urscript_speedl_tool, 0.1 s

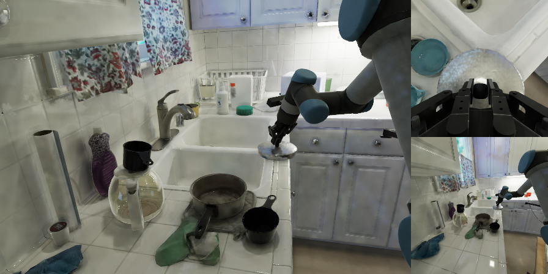R 258 433 1037, -21 91 36, 87 0 49, 19. Camera 492, -2 36 93, 100 6 0

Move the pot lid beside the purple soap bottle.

speedl(in_tool([0.007, -0.002, -0.015, 0.00, 0.00, 0.00]), a=5)
rq_move(254)
